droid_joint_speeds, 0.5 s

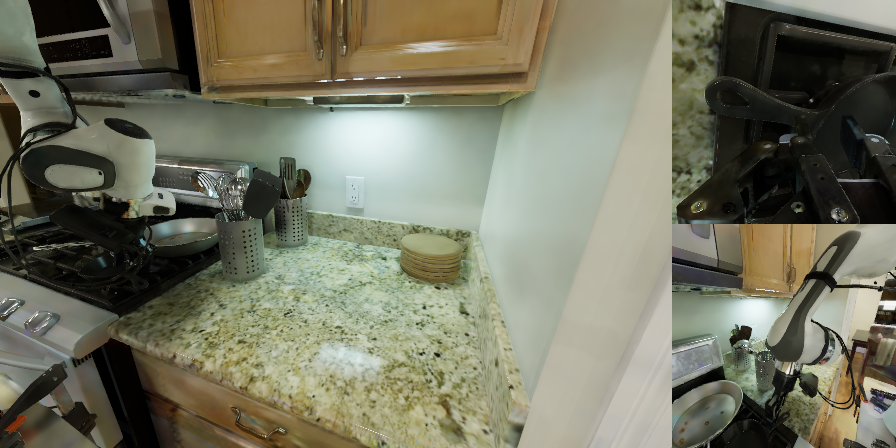R joints 20 7 20 -148 66 162 -37, 359 313 89, 1 42 -91, -24 88 41, 29. Camera 46 -390 404, 86 39 -33, 42 -91 2

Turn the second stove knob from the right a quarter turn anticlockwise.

[0.10, -0.18, 0.09, -0.12, -0.91, -0.18, 1.26, 0.61]
